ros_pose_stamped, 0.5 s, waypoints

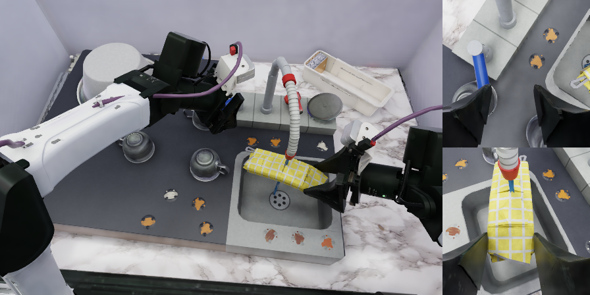R 252 -185 174, 40 84 -37, 90 -44 -2, 57. L 414 -5 180, 38 -70 -60, -89 -46 -2, 53. Camera 3 1 695, 52 1 -85, 1 -100 0
right_pose: {position: {x: 0.2525, y: -0.1846, z: 0.1737}, orientation: {x: -0.705, y: -0.435, z: -0.471, w: 0.302}}
right_gripper: {position: 0.0575}
left_pose: {position: {x: 0.4139, y: -0.0050, z: 0.1804}, orientation: {x: 0.763, y: -0.467, z: 0.386, w: 0.224}}
left_gripper: {position: 0.0534}

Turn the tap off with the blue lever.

right_pose: {position: {x: 0.2531, y: -0.1846, z: 0.1741}, orientation: {x: -0.704, y: -0.436, z: -0.473, w: 0.301}}
right_gripper: {position: 0.0164}
left_pose: {position: {x: 0.4459, y: 0.0033, z: 0.1939}, orientation: {x: 0.797, y: -0.402, z: 0.427, w: 0.142}}
left_gripper: {position: 0.0483}
